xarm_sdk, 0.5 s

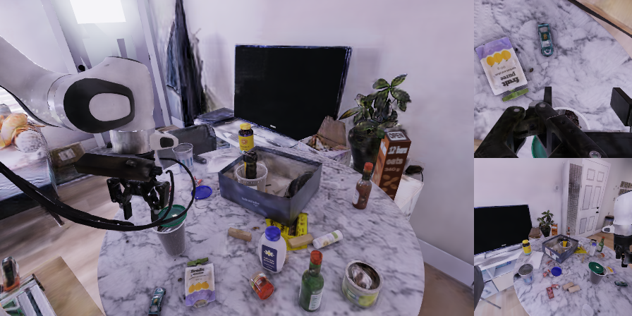R 295 57 216, -22 -4 -97, -47 88 7, 64. Camera 130 -396 593, 66 57 -49, 62 -78 -6
arm.set_servo_cartesian([294.6, 56.8, 215.6, 175.6, -12.2, -150.9])
arm.set_gripper_position(623)

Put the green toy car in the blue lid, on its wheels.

arm.set_servo_cartesian([276.1, 23.6, 152.9, 178.4, -12.1, -144.5])
arm.set_gripper_position(548)
